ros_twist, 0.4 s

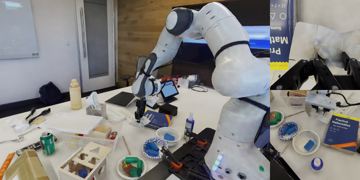R 563 -116 84, -2 3 -100, -40 92 4, 40. Camera -96 565 644, 68 -65 -34, -68 -73 3

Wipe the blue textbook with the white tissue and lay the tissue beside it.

twist: {linear: {x: -0.024, y: 0.032, z: -0.085}, angular: {x: 0.00, y: 0.01, z: -0.01}}
gripper: {position: 0.000}
